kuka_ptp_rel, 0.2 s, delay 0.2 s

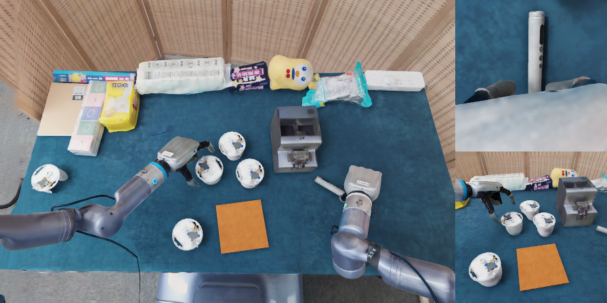R joints 45 -90 27 -97 -1 84 -73, 409 -312 59, -2 8 -100, 89 -45 -5, 34, tips 0 93 126, -10 123 146, -13 82 82, -29 80 72, -47 77 73. L joints -50 -78 -14 -91 52 37 13, 432 119 103, -14 -62 -78, 97 -25 1, 100, tips -1 63 147, 9 156 153, 20 77 85, 31 83 75, 48 83 70. Camera 215 17 829, 35 5 -94, 9 -100 -1

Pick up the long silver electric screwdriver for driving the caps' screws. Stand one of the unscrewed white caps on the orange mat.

R: PTP_REL {A1 1.12, A2 -0.67, A3 0.33, A4 1.24, A5 1.09, A6 0.14, A7 -0.90}
R: GRIP(33.1)
L: PTP_REL {A1 -1.03, A2 -0.44, A3 -0.11, A4 0.92, A5 -0.82, A6 -0.80, A7 -0.07}
